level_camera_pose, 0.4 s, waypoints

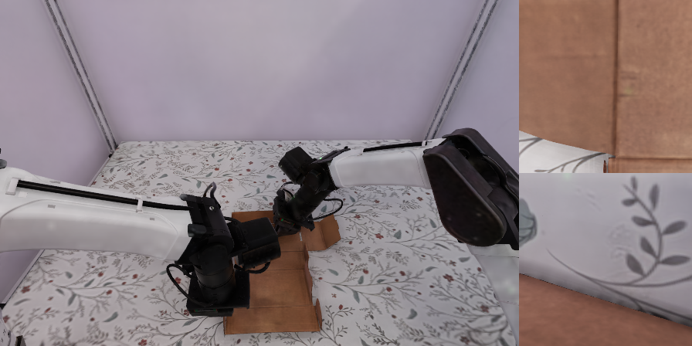R 33 563 433, -50 86 -4, 86 50 2, 0. L -74 530 230, 0 100 2, 100 0 3, 0. Camera 578, -1 64 77, 100 2 0
R508641358450586496586550502000 L481632307500600502600500503000

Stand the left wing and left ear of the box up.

R509642358451587496587549502000 L481632308500600492600500502000
